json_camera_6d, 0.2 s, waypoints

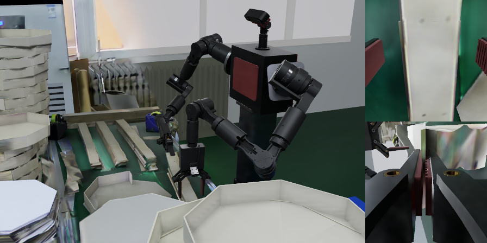R -50 160 2004, 22 50 -84, -3 86 51, 2. L 34 296 1653, -1 94 34, -97 7 -22, 83. Camera 920, 0 -94 -34
{"right": {"position": [-0.050, 0.160, 2.004], "rotation": [-0.975, 0.083, -0.206, -0.035, 0.860, 0.510], "gripper": 0.002}, "left": {"position": [0.034, 0.296, 1.653], "rotation": [0.229, 0.336, -0.914, -0.973, 0.068, -0.219], "gripper": 0.083}}

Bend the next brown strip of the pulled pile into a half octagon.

{"right": {"position": [-0.050, 0.153, 2.002], "rotation": [-0.975, 0.081, -0.208, -0.037, 0.862, 0.506], "gripper": 0.000}, "left": {"position": [0.034, 0.303, 1.653], "rotation": [0.226, 0.339, -0.913, -0.974, 0.070, -0.215], "gripper": 0.086}}
